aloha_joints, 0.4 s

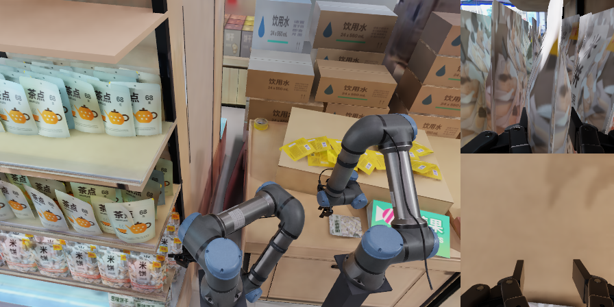R joints -88 -139 -129 1 103 -75, 451 -337 -94, 5 22 -97, 97 -24 -1, 49. L joints 32 12 117 45 43 6, 265 469 -40, 26 96 -7, 96 -26 -5, 38. Camera -501 368 1165, 76 -14 -64, -14 -99 5
[0.560, 0.208, 2.048, 0.787, 0.752, 0.106, 0.43, -1.540, -2.423, -2.252, 0.017, 1.794, -1.304, 0.56]

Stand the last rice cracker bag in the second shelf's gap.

[0.697, 0.207, 2.040, 0.778, 0.618, 0.129, 0.43, -1.540, -2.423, -2.252, 0.017, 1.794, -1.304, 0.57]
